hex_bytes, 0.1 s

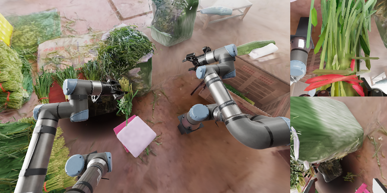R 302 779 686, -65 71 25, 64 70 -31, 88. L -124 702 429, 69 63 34, -44 0 90, 47. Camera 1347, 0 88 48, 100 0 0

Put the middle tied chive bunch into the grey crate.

69B7A38B27FB74191F0007F77F8815800800800F0E
